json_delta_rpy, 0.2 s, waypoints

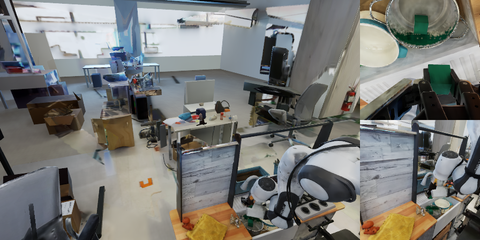R 622 64 71, 37 -17 -91, 41 91 0, 30. Camera 4 646 972, 89 -21 -41, -23 -97 0

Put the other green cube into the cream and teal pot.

{"arm": {"position": {"x": -7.9, "y": -29.7, "z": 6.3}, "rotation": {"roll": 2.2, "pitch": 2.0, "yaw": -0.5}, "grip": 0.00}}
